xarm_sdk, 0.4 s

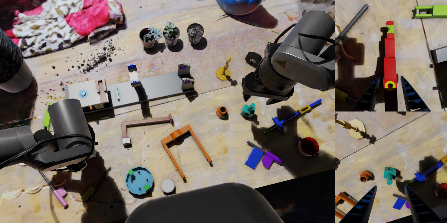R 356 -309 109, 0 0 -100, -36 -93 0, 55. L 333 211 26, 7 25 -97, 97 -25 0, 41. Camera 144 -7 841, 30 -6 -95, -21 -98 0
right.set_servo_cartesian([355.8, -309.3, 108.9, 179.9, 0.0, -21.4])
right.set_gripper_position(461)
left.set_servo_cartesian([332.8, 211.0, 25.8, 179.7, -14.7, 75.7])
left.set_gripper_position(345)

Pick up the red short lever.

right.set_servo_cartesian([355.7, -309.3, 108.8, 179.9, 0.0, -21.3])
right.set_gripper_position(456)
left.set_servo_cartesian([333.5, 212.9, 22.6, 179.4, -14.4, 76.0])
left.set_gripper_position(0)
